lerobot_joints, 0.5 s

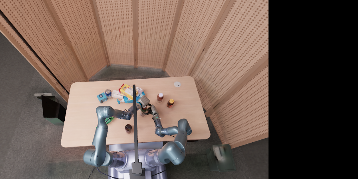R joints 42 -103 15 -86 -33 66 12, 444 -103 122, 23 93 -28, 97 -24 0, 60, tips -30 87 120, -46 140 133, -46 75 91, -54 66 71, -70 68 55. L joints -104 -90 0 -81 8 36 45, 448 -94 198, -7 -5 -100, 70 -71 -1, 29, tips -5 94 117, 12 123 139, 18 75 88, 38 79 89, 57 85 84. Camera -104 -6 1432, 51 -1 -86, -4 -100 -2
{"right_j1.pos": 42.4, "right_j2.pos": -103.2, "right_j3.pos": 15.2, "right_j4.pos": -86.3, "right_j5.pos": -33.1, "right_j6.pos": 66.3, "right_j7.pos": 11.9, "right_grip.pos": 60, "right_thumb_x.pos": -29.8, "right_thumb_y.pos": 86.8, "right_thumb_z.pos": 119.6, "right_index_x.pos": -46.5, "right_index_y.pos": 139.9, "right_index_z.pos": 133.4, "right_middle_x.pos": -45.7, "right_middle_y.pos": 74.7, "right_middle_z.pos": 90.9, "right_ring_x.pos": -54.3, "right_ring_y.pos": 66.4, "right_ring_z.pos": 71.3, "right_little_x.pos": -69.9, "right_little_y.pos": 67.5, "right_little_z.pos": 55.3, "left_j1.pos": -104.3, "left_j2.pos": -89.9, "left_j3.pos": 0.2, "left_j4.pos": -80.8, "left_j5.pos": 8.3, "left_j6.pos": 35.8, "left_j7.pos": 45.4, "left_grip.pos": 29, "left_thumb_x.pos": -4.7, "left_thumb_y.pos": 94.2, "left_thumb_z.pos": 116.6, "left_index_x.pos": 12.5, "left_index_y.pos": 122.9, "left_index_z.pos": 138.9, "left_middle_x.pos": 18.4, "left_middle_y.pos": 75.3, "left_middle_z.pos": 87.9, "left_ring_x.pos": 37.8, "left_ring_y.pos": 79.4, "left_ring_z.pos": 88.7, "left_little_x.pos": 56.6, "left_little_y.pos": 84.9, "left_little_z.pos": 83.6}

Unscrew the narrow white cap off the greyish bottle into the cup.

{"right_j1.pos": 44.5, "right_j2.pos": -117.9, "right_j3.pos": 23.8, "right_j4.pos": -85.0, "right_j5.pos": -24.0, "right_j6.pos": 88.0, "right_j7.pos": 3.9, "right_grip.pos": 15, "right_thumb_x.pos": -29.8, "right_thumb_y.pos": 86.8, "right_thumb_z.pos": 119.5, "right_index_x.pos": -46.5, "right_index_y.pos": 139.9, "right_index_z.pos": 133.4, "right_middle_x.pos": -45.7, "right_middle_y.pos": 74.7, "right_middle_z.pos": 90.9, "right_ring_x.pos": -54.3, "right_ring_y.pos": 66.4, "right_ring_z.pos": 71.3, "right_little_x.pos": -69.9, "right_little_y.pos": 67.5, "right_little_z.pos": 55.3, "left_j1.pos": -118.6, "left_j2.pos": -91.5, "left_j3.pos": 1.8, "left_j4.pos": -83.5, "left_j5.pos": -23.1, "left_j6.pos": 47.5, "left_j7.pos": 50.7, "left_grip.pos": 0, "left_thumb_x.pos": -4.7, "left_thumb_y.pos": 94.2, "left_thumb_z.pos": 116.7, "left_index_x.pos": 12.5, "left_index_y.pos": 122.9, "left_index_z.pos": 138.9, "left_middle_x.pos": 18.4, "left_middle_y.pos": 75.3, "left_middle_z.pos": 87.9, "left_ring_x.pos": 37.8, "left_ring_y.pos": 79.4, "left_ring_z.pos": 88.7, "left_little_x.pos": 56.6, "left_little_y.pos": 84.9, "left_little_z.pos": 83.6}
